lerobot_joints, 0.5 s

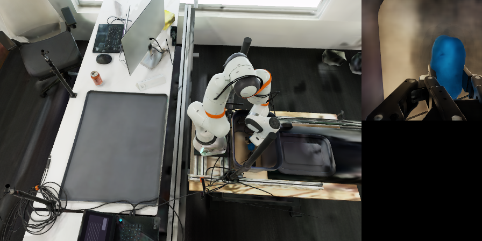R joints 53 -12 138 -162 41 161 60, 322 19 35, -9 6 -99, 100 3 -9, 36. Camera -101 -597 1481, -4 46 -89, 100 7 0
{"j1.pos": 53.5, "j2.pos": -11.7, "j3.pos": 137.8, "j4.pos": -161.8, "j5.pos": 41.5, "j6.pos": 161.1, "j7.pos": 60.1, "grip.pos": 41}

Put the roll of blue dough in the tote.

{"j1.pos": 53.7, "j2.pos": -11.1, "j3.pos": 138.9, "j4.pos": -163.8, "j5.pos": 42.7, "j6.pos": 163.2, "j7.pos": 59.1, "grip.pos": 0}
